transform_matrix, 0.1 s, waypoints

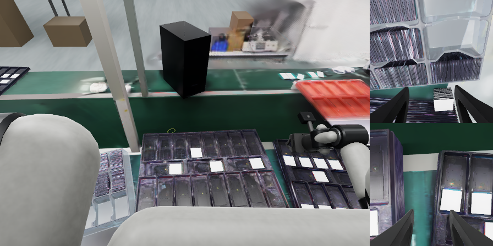R 491 -373 90, 52 1 -85, 1 -100 -1, 41. L 287 429 62, -1 8 -100, -97 -23 -1, 51. Base. Camera 62 56 656, 69 -1 -73, 1 -100 2
right matrix: 0.853 0.011 0.521 0.491 0.004 -1.000 0.014 -0.373 0.521 -0.010 -0.853 0.090; gripper: 0.041
left matrix: 0.227 -0.974 -0.013 0.287 -0.970 -0.228 0.082 0.429 -0.083 -0.006 -0.997 0.062; gripper: 0.051
base: 0.000 0.000 0.000

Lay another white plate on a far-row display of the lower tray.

right matrix: 0.858 0.015 0.513 0.491 0.006 -1.000 0.019 -0.373 0.513 -0.013 -0.858 0.090; gripper: 0.042
left matrix: 0.216 -0.976 -0.019 0.273 -0.970 -0.217 0.108 0.460 -0.109 -0.005 -0.994 0.063; gripper: 0.053
